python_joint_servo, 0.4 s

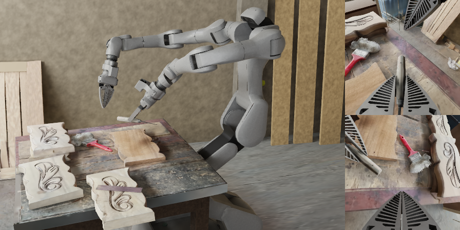R joints -24 -62 -57 -67 4 5 72, 638 -362 124, 29 34 -89, 95 0 31, 0. L joints 0 5 109 -93 -121 13 51, 519 -245 81, 52 -38 -77, -61 -79 -1, 22. Camera 1000 1686 821, -32 -88 -34, -94 34 0
right.servo_j([-0.427, -1.078, -0.996, -1.169, 0.069, 0.086, 1.261])
right.gripper.move(0.000)
left.servo_j([0.002, 0.081, 1.902, -1.621, -2.120, 0.231, 0.898])
left.gripper.move(0.022)

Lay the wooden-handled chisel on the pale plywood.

left.servo_j([0.051, -0.057, 1.928, -1.502, -2.134, 0.184, 0.909])
left.gripper.move(0.000)
